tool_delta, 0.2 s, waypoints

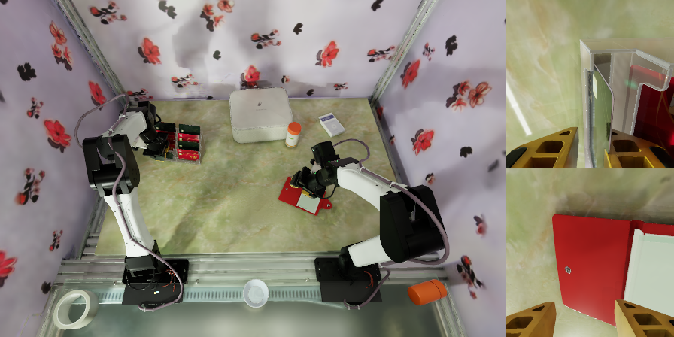R 167 802 385, -40 90 18, 82 44 -37, 39. L -352 815 534, 3 100 6, 14 -7 99, 13. Camera 851, 0 86 50, 100 0 0

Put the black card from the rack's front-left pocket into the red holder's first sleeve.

R496513515495499502501 L505502483492502499501
